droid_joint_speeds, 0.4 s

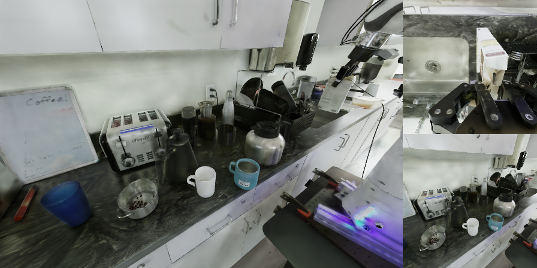R joints -4 -28 -43 -133 -9 123 -43, 336 -357 284, 29 0 -96, 1 100 0, 25. Camera 46 627 443, 75 -44 -49, -52 -85 -3

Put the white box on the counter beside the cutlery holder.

[0.04, 0.15, -0.12, -0.19, 0.06, 0.33, -0.09, 0.72]
